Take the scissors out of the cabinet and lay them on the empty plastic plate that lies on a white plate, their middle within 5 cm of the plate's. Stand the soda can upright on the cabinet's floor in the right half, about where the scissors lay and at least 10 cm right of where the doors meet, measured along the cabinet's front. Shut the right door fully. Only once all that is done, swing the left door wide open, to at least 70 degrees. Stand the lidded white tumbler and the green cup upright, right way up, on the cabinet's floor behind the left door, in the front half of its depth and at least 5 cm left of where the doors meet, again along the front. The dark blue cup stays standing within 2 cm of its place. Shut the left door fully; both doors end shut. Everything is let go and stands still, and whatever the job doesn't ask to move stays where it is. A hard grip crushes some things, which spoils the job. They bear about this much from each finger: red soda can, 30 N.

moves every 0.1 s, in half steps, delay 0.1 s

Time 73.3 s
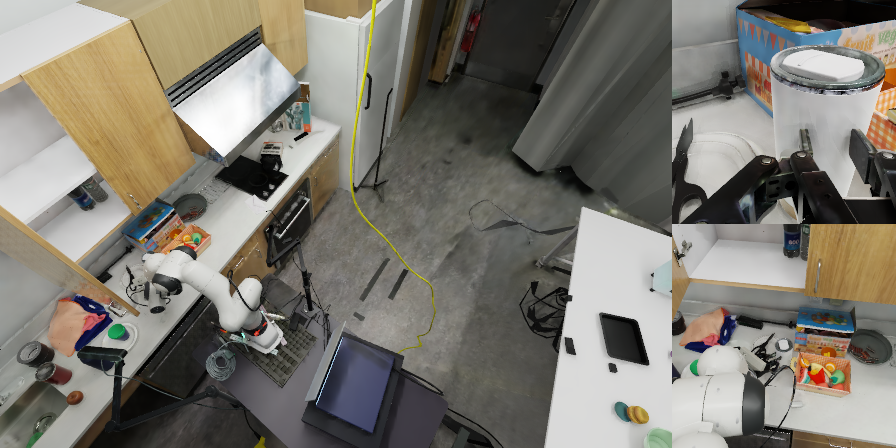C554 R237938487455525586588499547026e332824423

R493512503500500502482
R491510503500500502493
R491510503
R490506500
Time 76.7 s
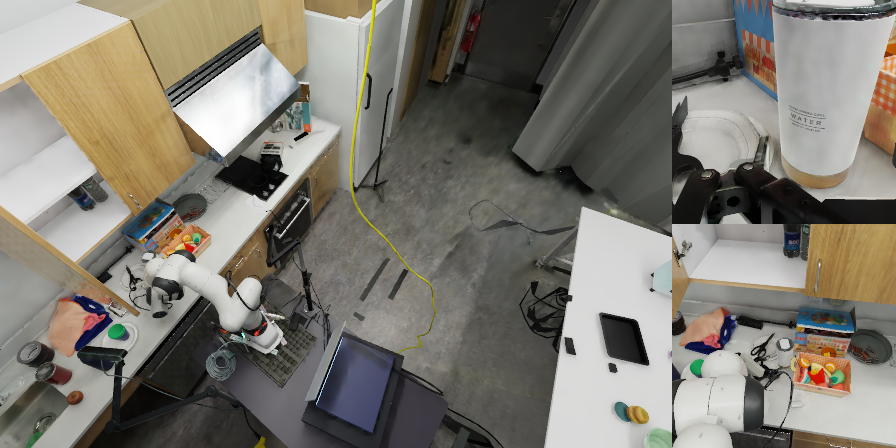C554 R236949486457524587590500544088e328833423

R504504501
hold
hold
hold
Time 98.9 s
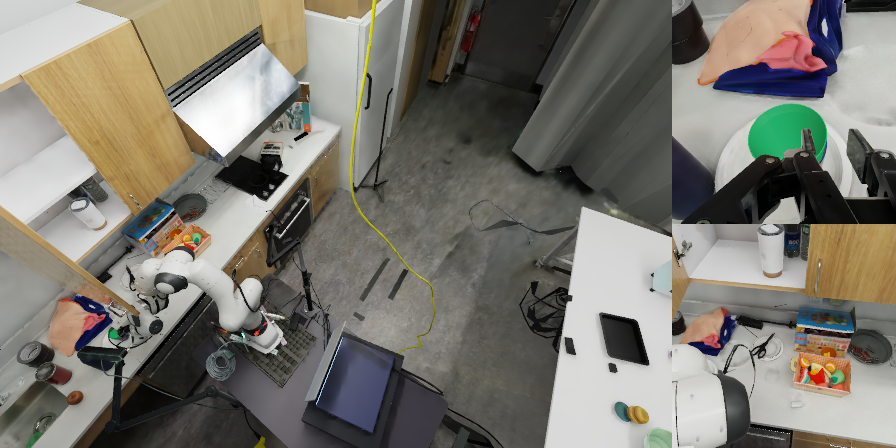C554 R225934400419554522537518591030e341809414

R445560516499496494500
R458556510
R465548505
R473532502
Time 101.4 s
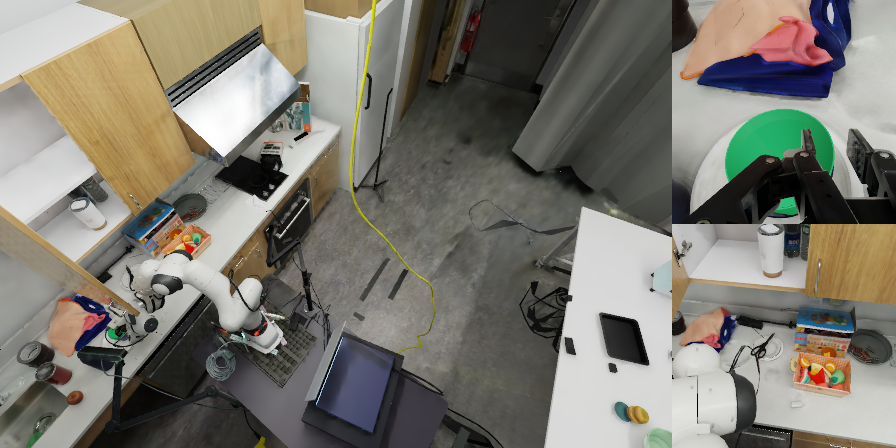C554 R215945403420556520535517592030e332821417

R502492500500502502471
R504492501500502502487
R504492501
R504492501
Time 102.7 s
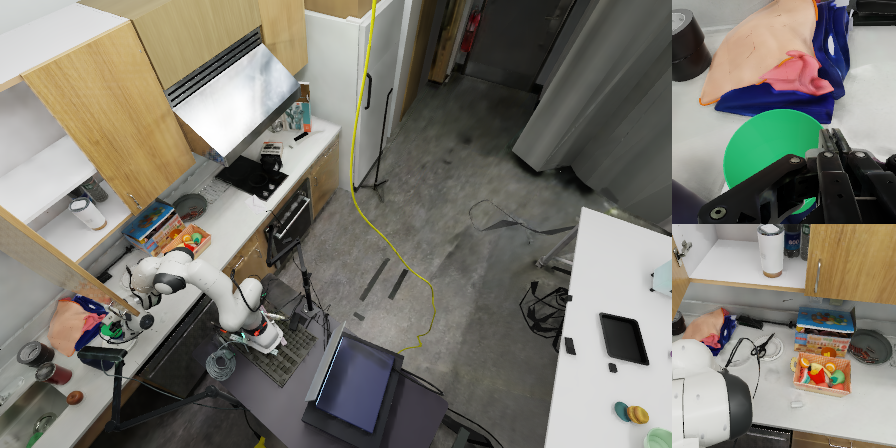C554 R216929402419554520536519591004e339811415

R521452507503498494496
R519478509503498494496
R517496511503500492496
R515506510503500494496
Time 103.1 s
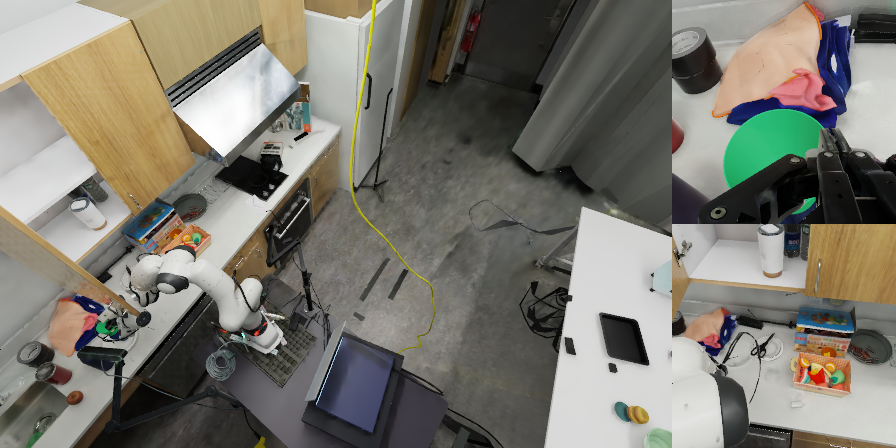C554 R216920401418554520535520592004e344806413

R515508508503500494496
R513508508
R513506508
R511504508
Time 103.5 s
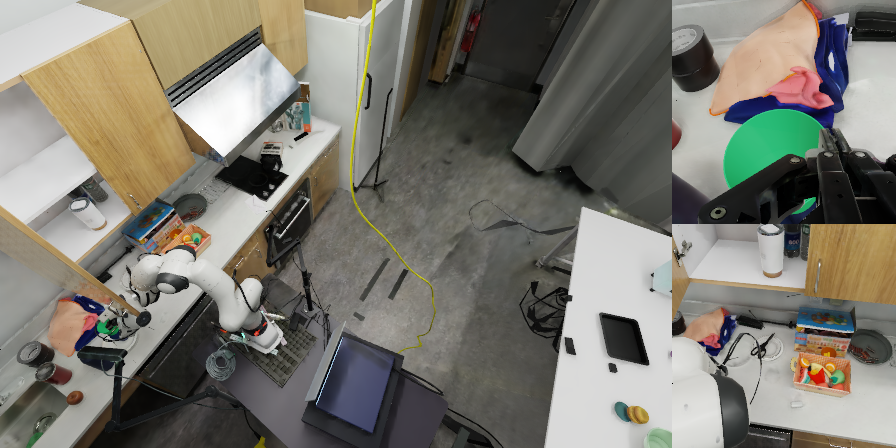C554 R217920402419555520535519592004e344806413

R507500505
R504498501
R502496498
R501496496
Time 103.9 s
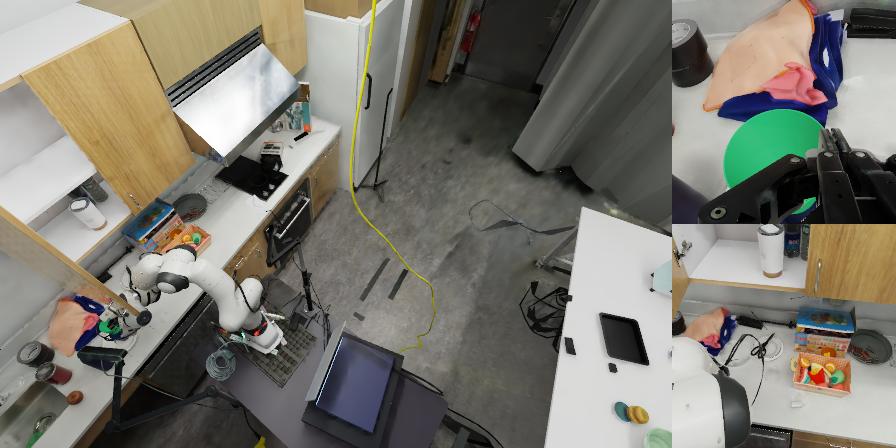C554 R218921403420556521536517592004e344805413

R501496496
hold
hold
hold
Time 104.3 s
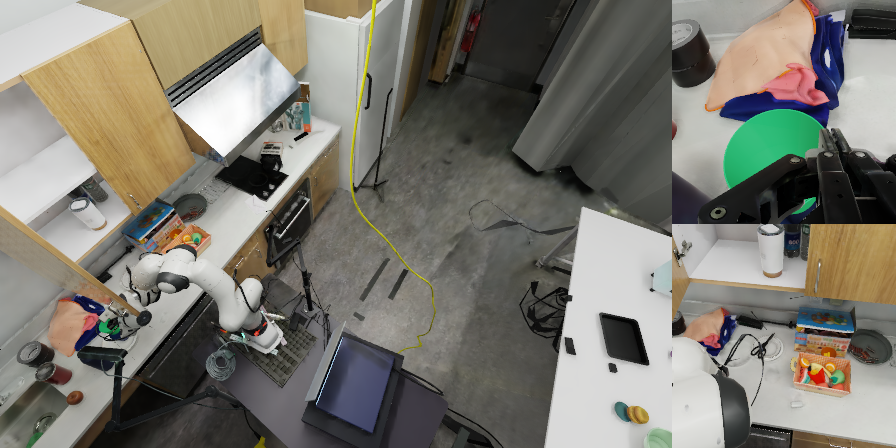C554 R218920403420556521536517592004e345805413

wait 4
R504492513
R510480528
R523460562
R533442588
R549434625502510500496
R560434647502522502496
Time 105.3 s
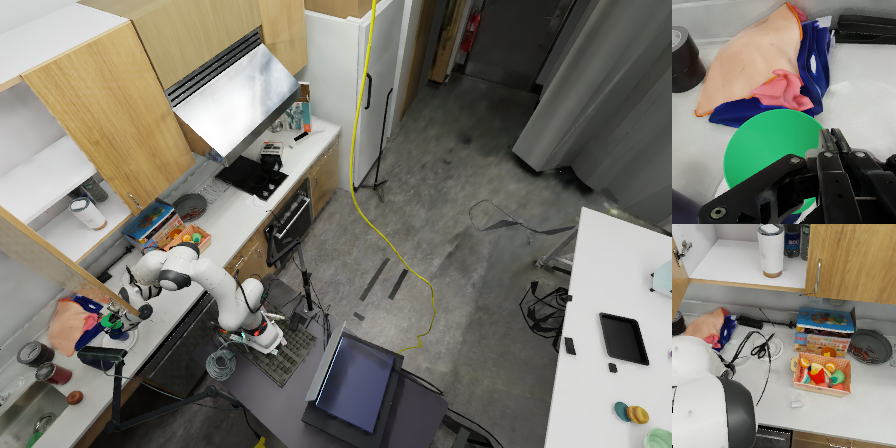C554 R221916411421557522537517591004e348802415

R570446661502536502496
R574458663500548502496
R573452657498554502496
R570440652500554502496
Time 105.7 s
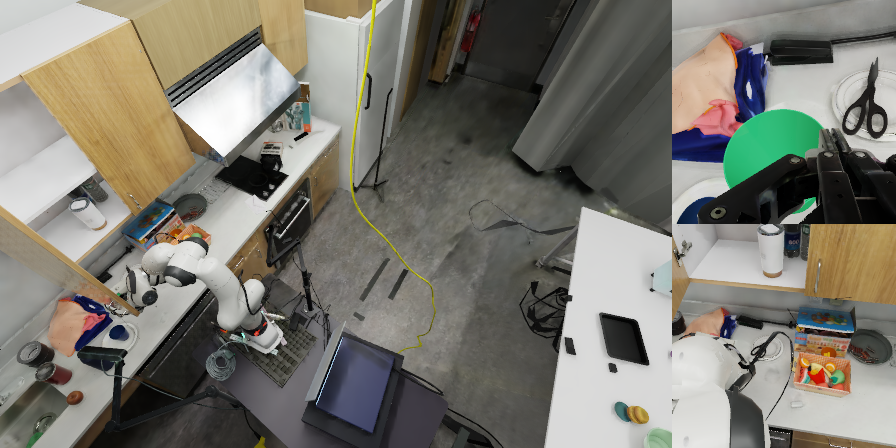C554 R230908436426557536553517583004e357796416

R556404632504546503496
R549374613504540503496
R533342576505526505496
R523322546503514505496
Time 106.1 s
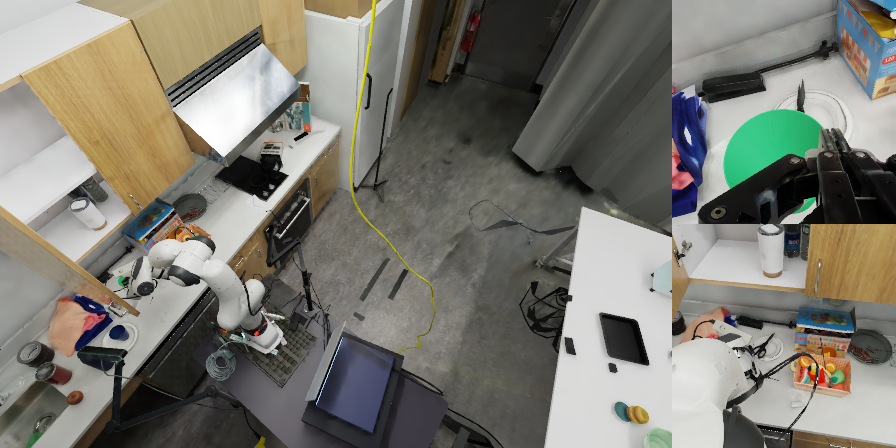C554 R238896456437558552572517568004e366791414

R514314516
R508312499502498502496
R505314491502494502496
R502318488502492502496
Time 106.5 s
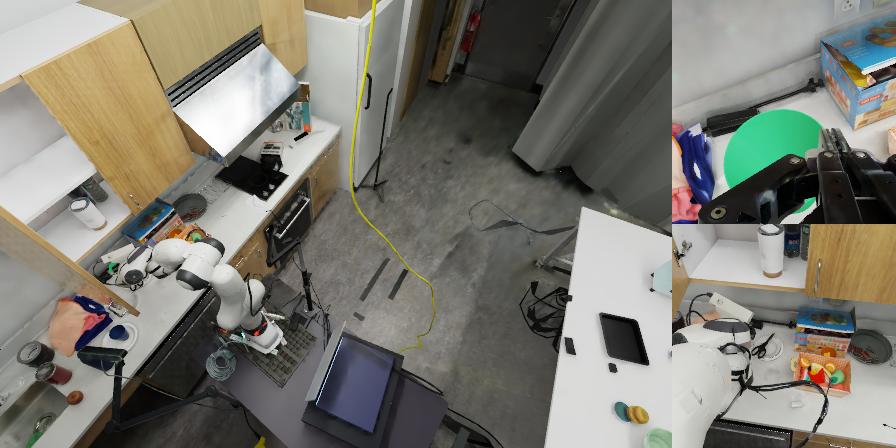C554 R238868459439557555574518565004e378785407

R502320490502492502496
R500322490502490500496
R494320487502490500496
R486318488504492501496
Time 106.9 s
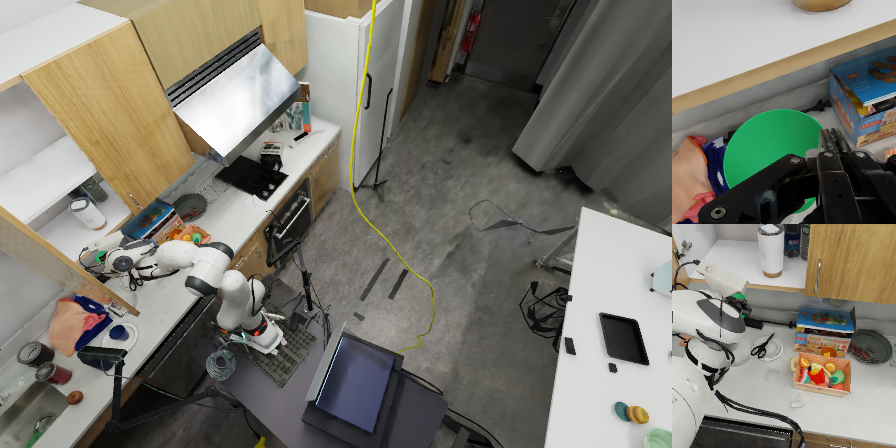C554 R239841458436557552571518568004e389783400

R464336494504494501496
R441354501502494500496
R402402519
R365442536498494500496
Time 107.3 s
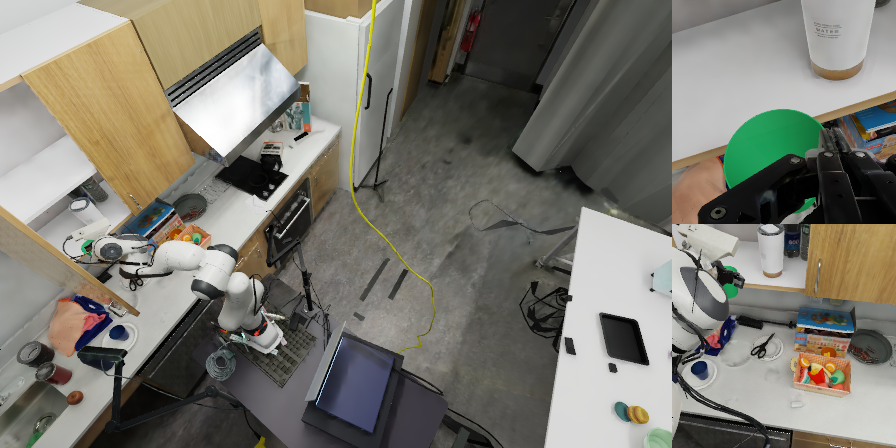C554 R237814456433555550568517571004e391783399

R324488550498494498496
R296522562498494498496
R303538559
R322542553
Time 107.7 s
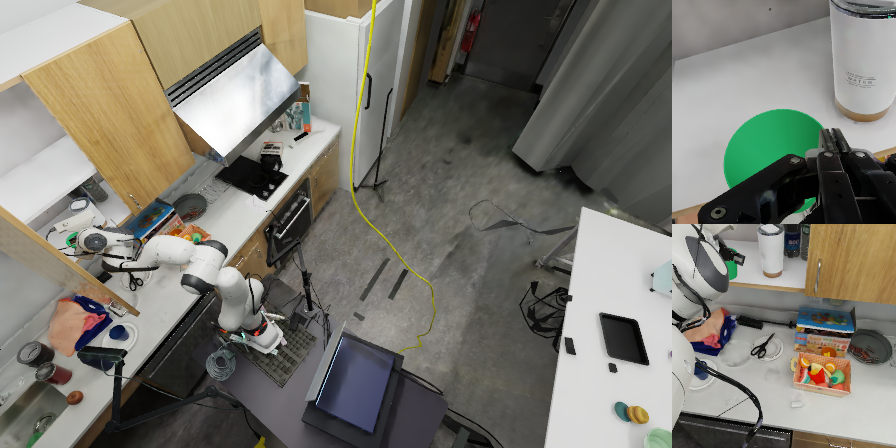C554 R222811461432556548566517573004e380785404

R365540538
R405534526
R439528515
R462522510
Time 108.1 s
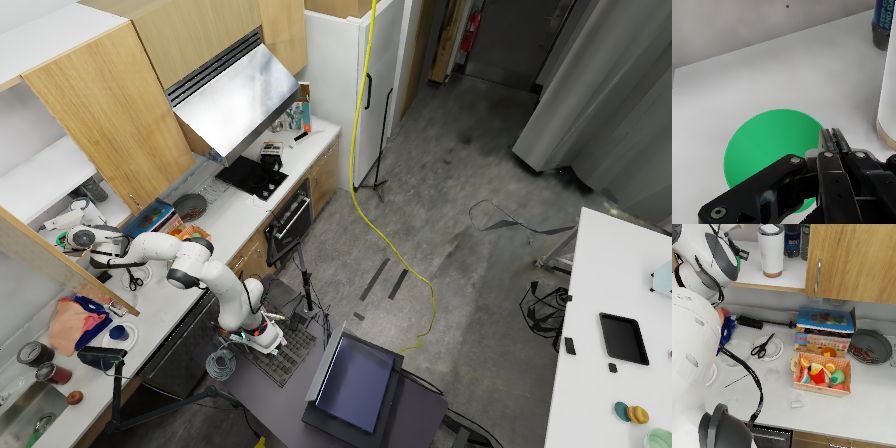C554 R205819466432557546565519573004e364791412

R472512508506500501496
R475506506506502501496
R475504506506502501496
R475504506506502501496
R475504506506502501496
R475504506506502501496
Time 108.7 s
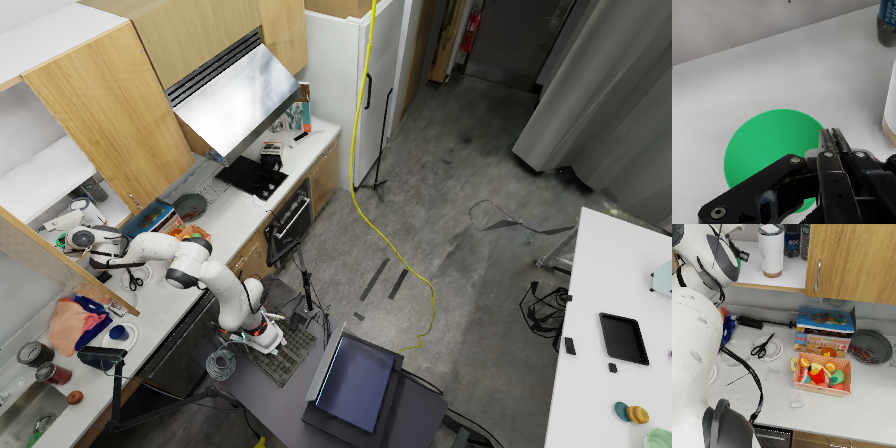C554 R204820466432557546565519574004e362793413

R477504507
R479504507
R485502506
R493500505
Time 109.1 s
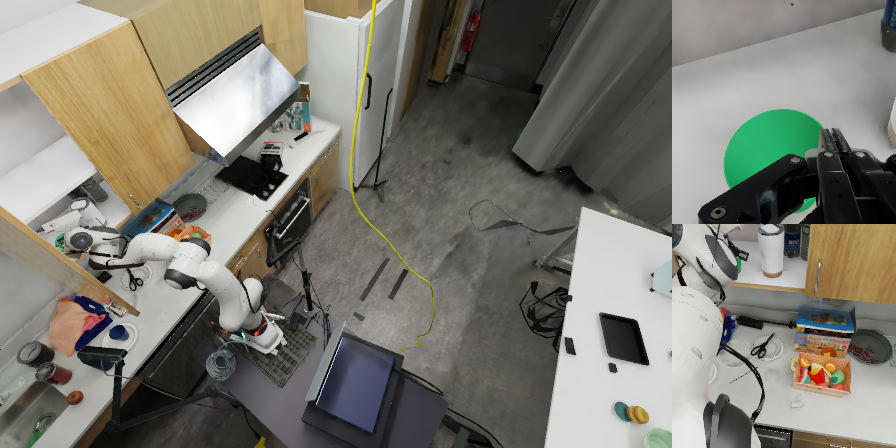C554 R201821466432556547565517574004e360794413

hold
R506500501
R508500499
R508500499
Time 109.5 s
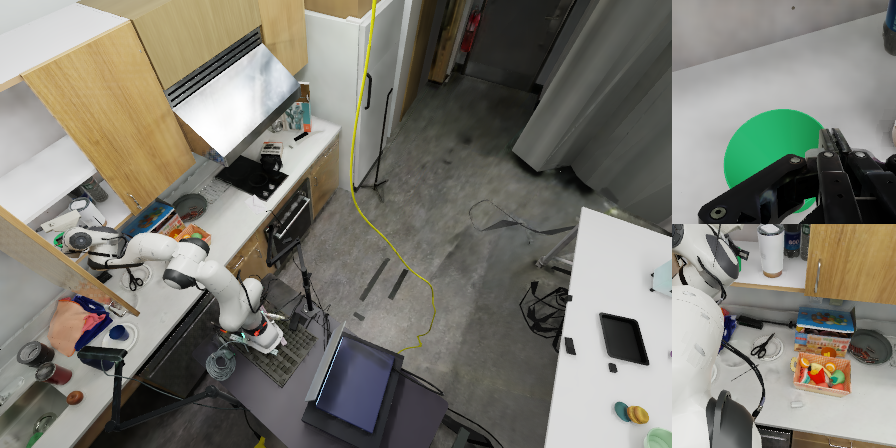C554 R200821467432556547565518574004e358795413

R506500499
R506500499
R506500499
R506500499
R506500499
R506498499500500500526
R507498497500500500526
R511490496500500500526
R515482492500500500514
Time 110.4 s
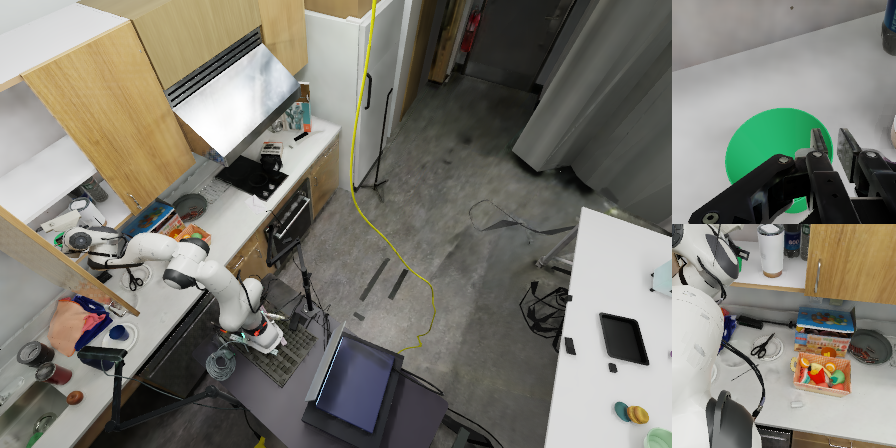C554 R200821467432556548566517573022e359794413

R525470484
R532460477
R546458465
R558462454
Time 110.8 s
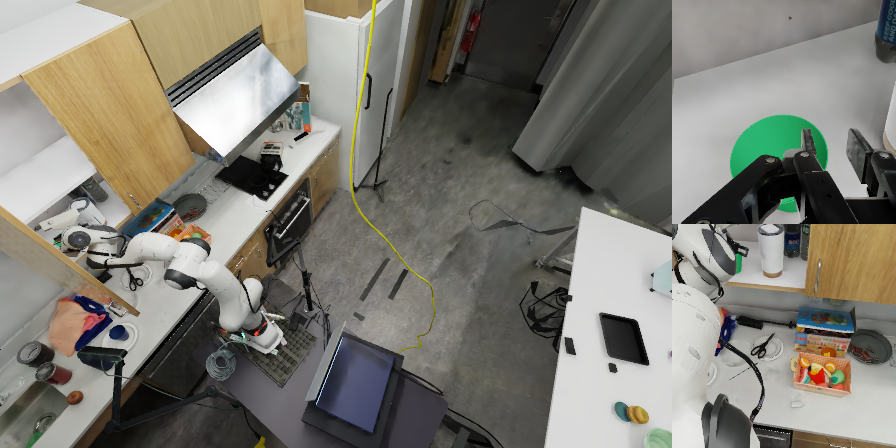C554 R202816466432555549566517573030e361793412

R578470441
R596476432
R621488438476512510500
R644498445458530524500
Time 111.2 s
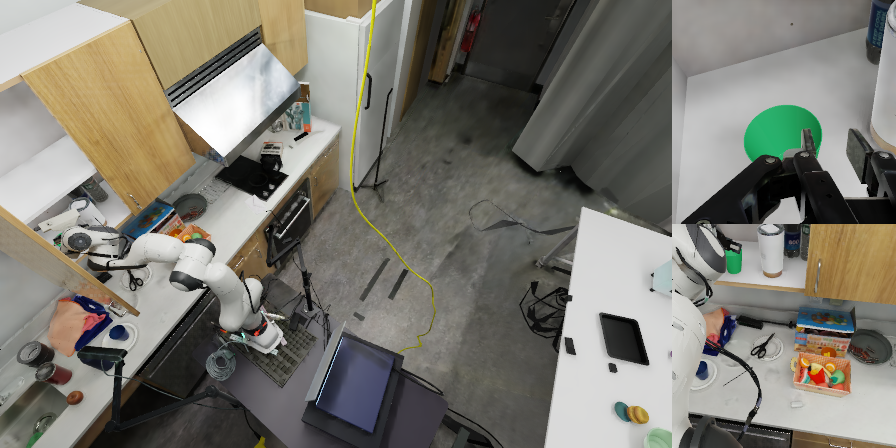C554 R211809460432554549566518573030e370788408

R673504452435548539500
R695508457422558549500
R711506460414564556500
R719506461412568559500
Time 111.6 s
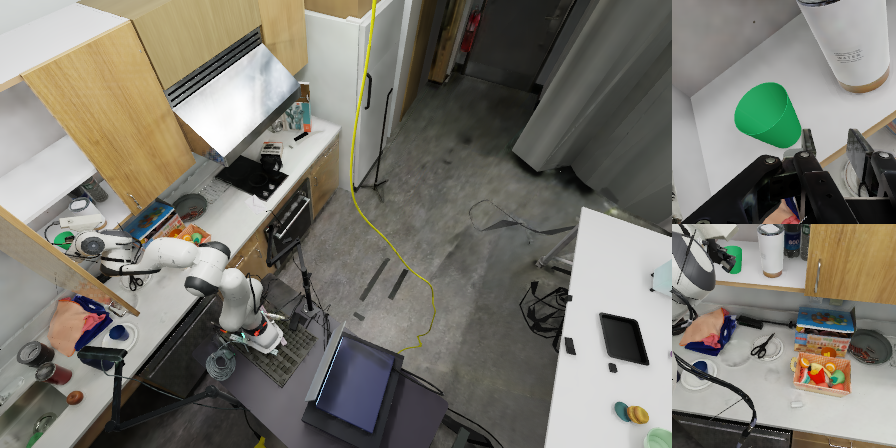C554 R232807453434556549575549545030e389783399

R719504455414570562500
R718504451414570562500
R709504429416572562500
R700504410418574560500
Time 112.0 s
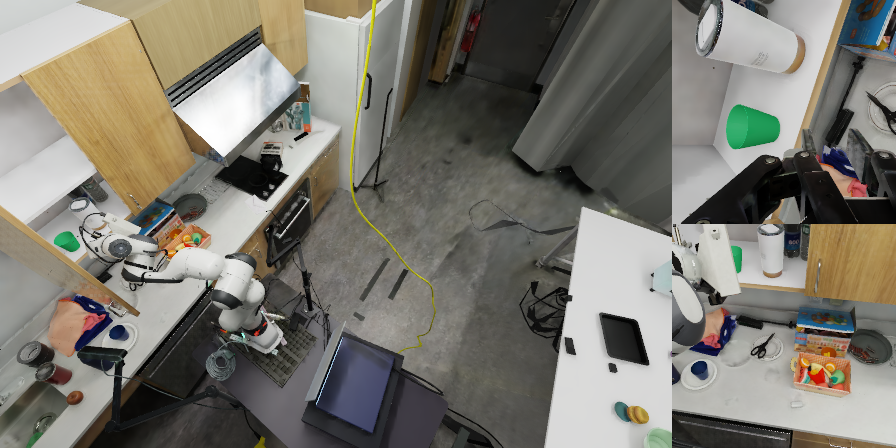C554 R261805448435558549561578489030e416785387

R679502378425572555500
R658502356434570550500
R636500339442566546500
R619498334447564542500
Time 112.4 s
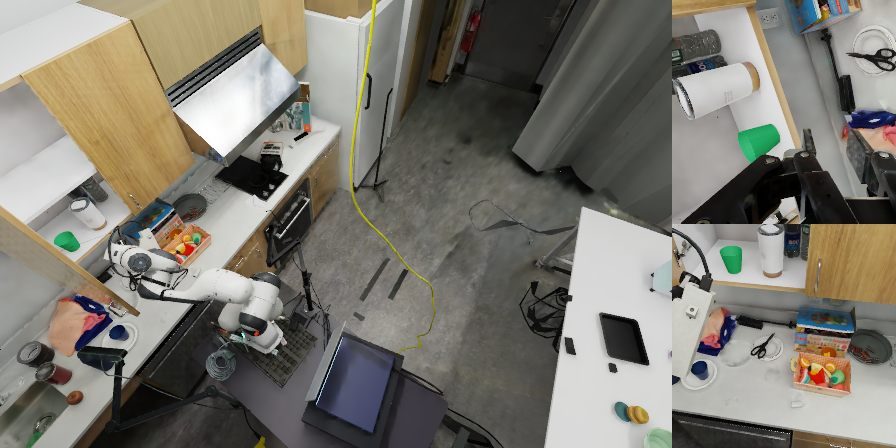C554 R286805430437560550526576441030e438798372

R607496332451562541500
R598494335453562541500
R592488334453560541500
R589482332455560542500
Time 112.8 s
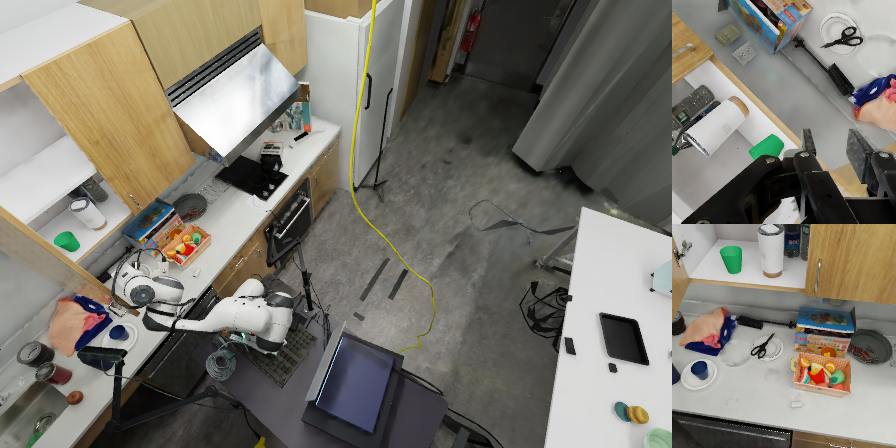C554 R304806403443562554489559420030e450814359

R576480336457558542500
R563480340459556540500
R519482365464550537500
R479482385467546533500
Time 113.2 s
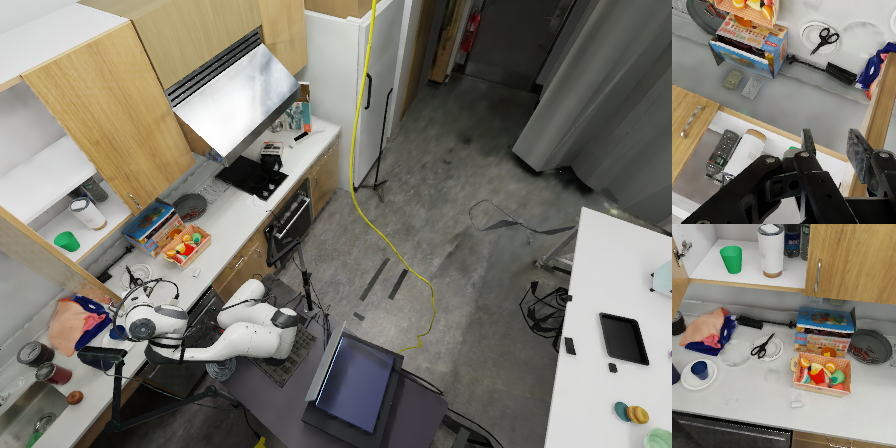C554 R318805379448563558453535419030e452827349

R419486421471538530500
R375488446474534524500
R343490468477528521500
R325490477477524517500
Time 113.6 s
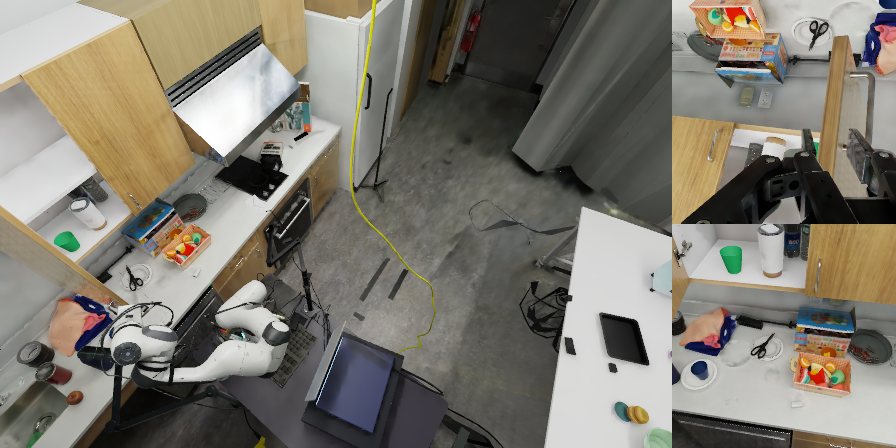C554 R312804367451562561431516429030e443830338

R325486479477516515500
R335484479477512515500
R368484476480504511500
R399484474482500509500
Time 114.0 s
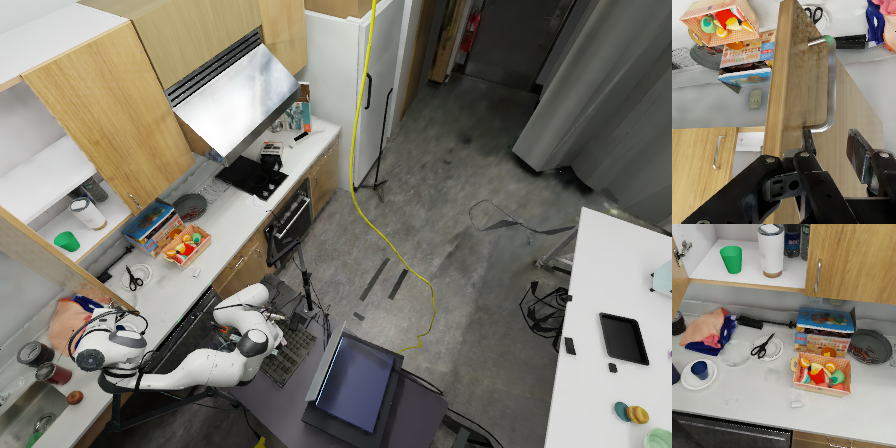C554 R292805367456562565420507440030e424826331

R433486473485494508500
R455488475487492506500
R467490479489490504500
R471494481491490503500
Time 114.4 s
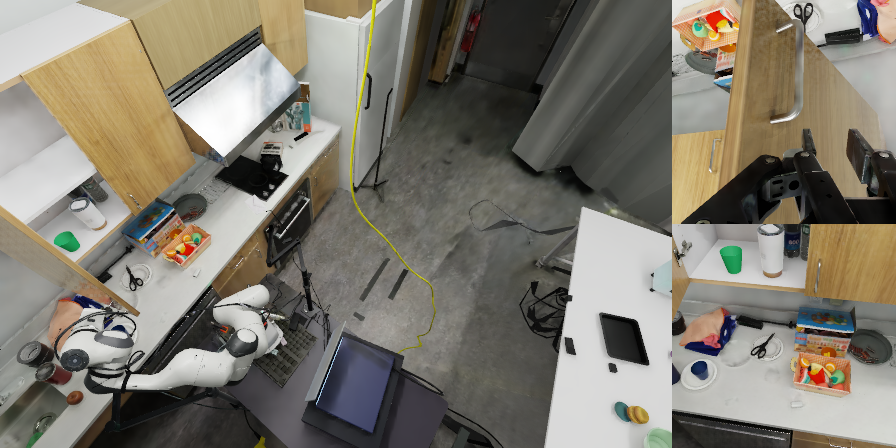C554 R285803366456563564418502442030e417822330

R470496483492490501500
R470496483490490500500
R474494488492490501500
R479494495496492501500
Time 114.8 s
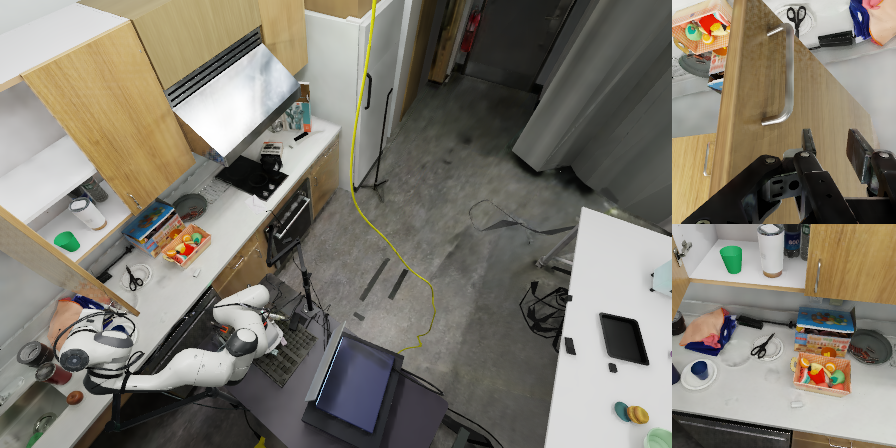C554 R283803364454564562420500441030e417822331

R486496500
R494498501
hold
hold
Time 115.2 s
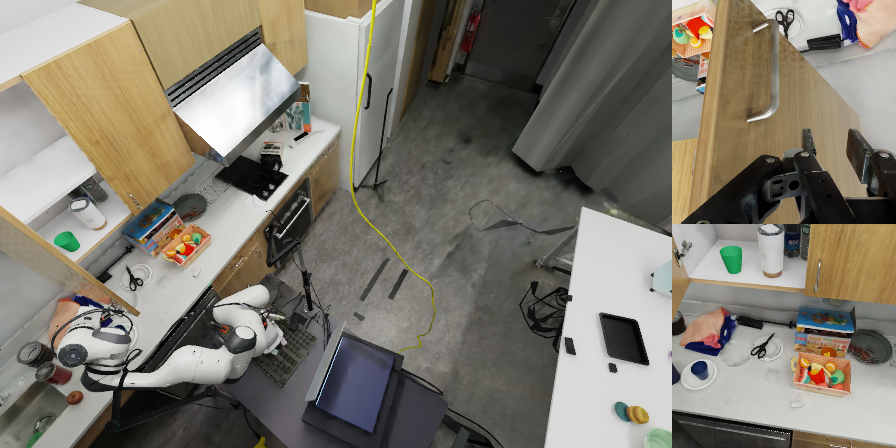C554 R281803363452565559421498438030e416820332

hold
hold
R504500503
R504500503
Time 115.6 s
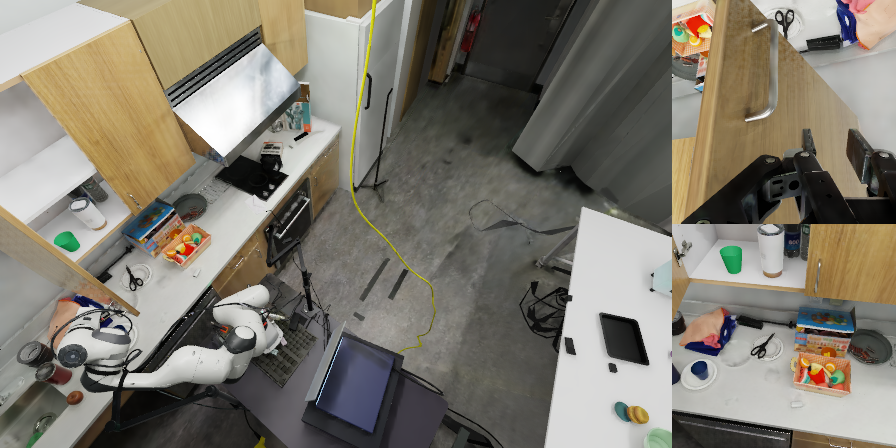C554 R281803363452565559422499438030e416820332

R509500520
R515500535
R522500554
R529500571
R538502583500500500500
R543506586
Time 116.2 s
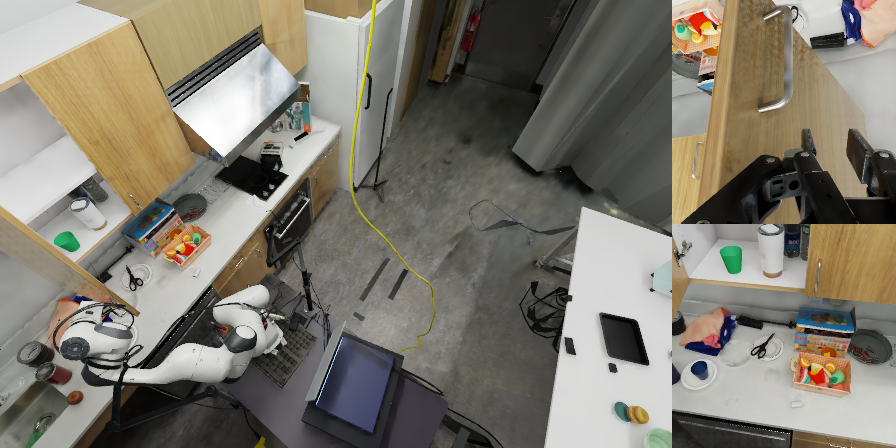C554 R281802369453566559422499438030e416819332

R550510597500496500500
R553512605502494500500
R554514636502492500500
R554516658502490498500
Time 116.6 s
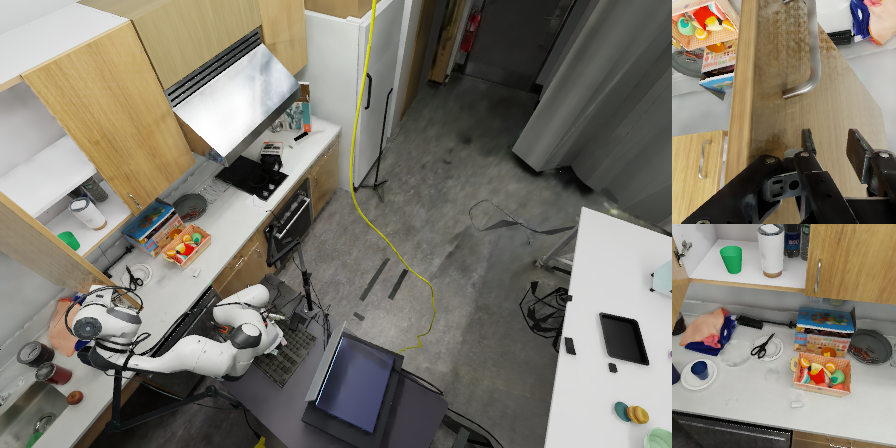C554 R285801382451566557423499436030e420818334

R548518675502490498500
R540520684501490496500
R524524684501488496500
R507526679499486494500
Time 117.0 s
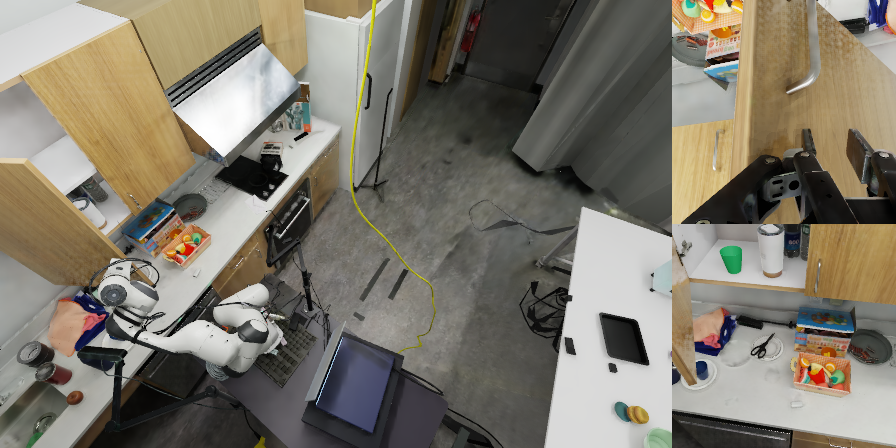C554 R291799407448565555427498432030e424815337

R485530676497484491500
R467530673496484489500
R447530672496484489500
R435528672496484489500
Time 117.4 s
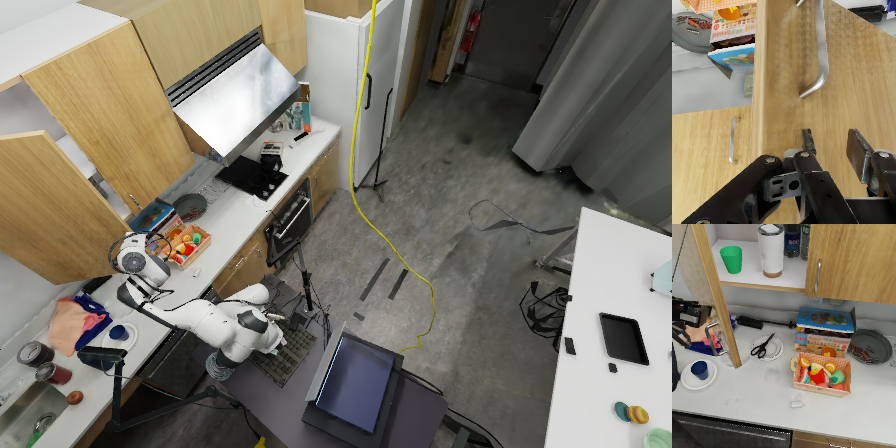C554 R291799433444565552431498428030e422807345

R419526670496484489500
R408522666496484489500
R390518659496484489500
R379516655496484489500
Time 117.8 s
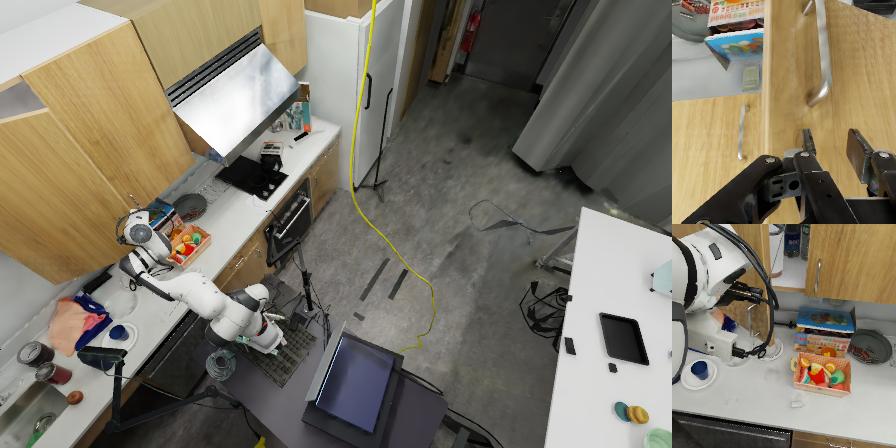C554 R284801458442566547436498423030e413794360

R370516646496484489500
R365516637496484489500
R371516616497484491500
R376516596497482491500
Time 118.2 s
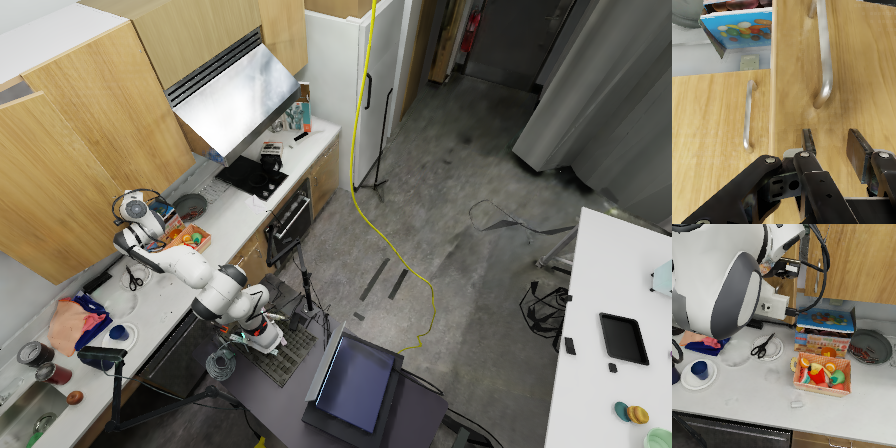C554 R270801480441568543440499420030e400784380

R385516573497484491500
R392514556497484491500
R405516540497488491500
R415518529497490491500
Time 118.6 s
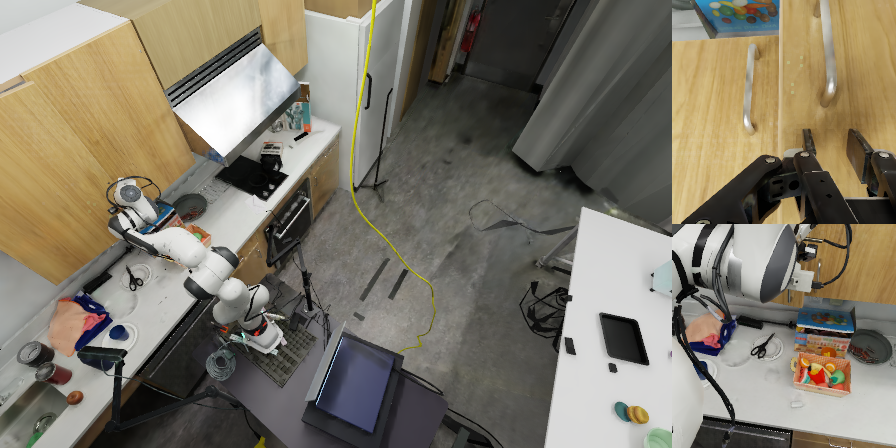C554 R258801493439569539445499417030e390783397

R429520517497494493500
R438522509497496493500
R447524502497498493500
R452524497497498493500
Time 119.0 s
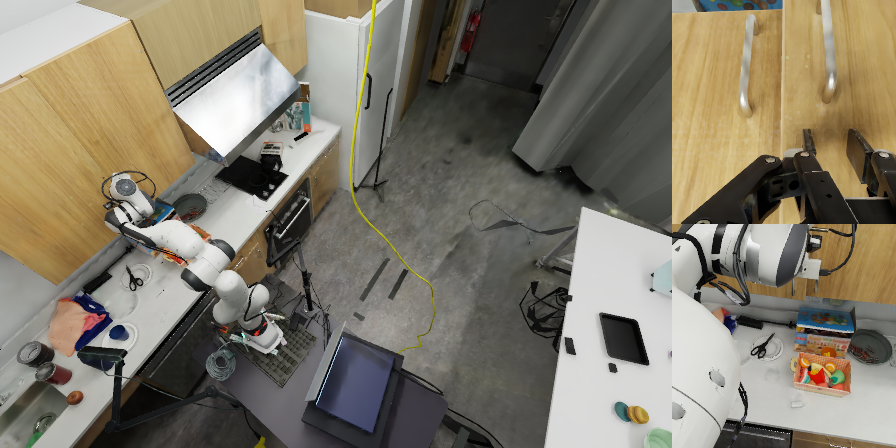C554 R252800498438569538447500415030e385784405

R454524495495498493500
R455526493495500493500
R459526492495500495500
R461528488495500495500
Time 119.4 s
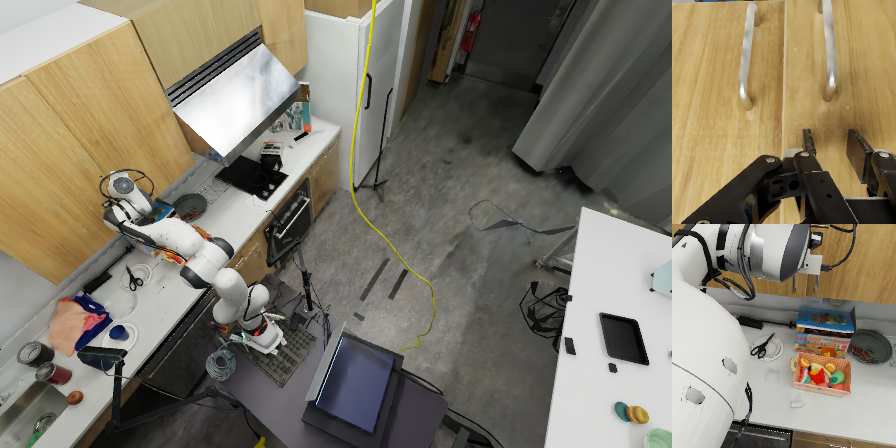C554 R249799499439569538448501415030e384784408

R466530487495500495500
R466528485495500495500
R468528483495500495500
R468528483495500495500
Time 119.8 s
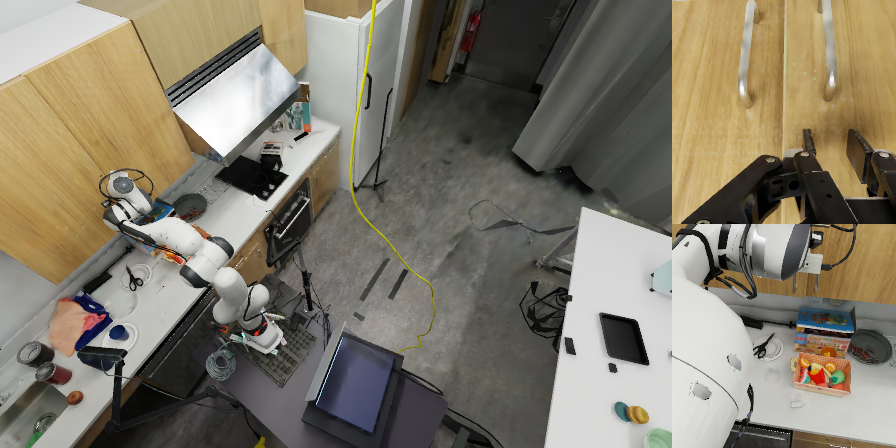C554 R249800500439569538447500415030e383784409

R470526485497498495500
R477518490
R486510496
R496502499
